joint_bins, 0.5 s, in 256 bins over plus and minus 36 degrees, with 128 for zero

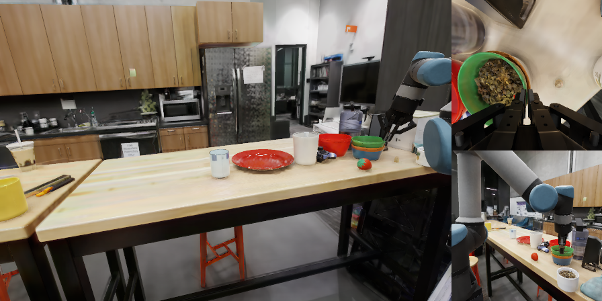R joints -234 -86 130 -139 -75 17, 411 -227 95, 25 9 -97, -91 -33 -26, 3. Camera -30 708 327, 85 -44 -29, -47 -88 -6

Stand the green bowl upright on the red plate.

128 116 120 147 128 128 0
